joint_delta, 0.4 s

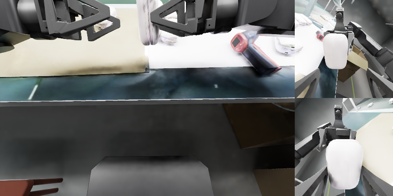R joints -89 45 102 -109 -121 25 11, 476 0 138, -3 100 -9, 80 -3 -60, 57. L joints 80 -60 -93 111 124 -35 -19, 461 86 148, -1 -100 0, -76 1 64, 80. Torso joints 200. Base. Camera 219 23 279, 50 -2 -86, -1 -100 1

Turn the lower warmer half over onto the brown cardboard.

R536498470466498466456459 L498516500500491516515501 B500500500
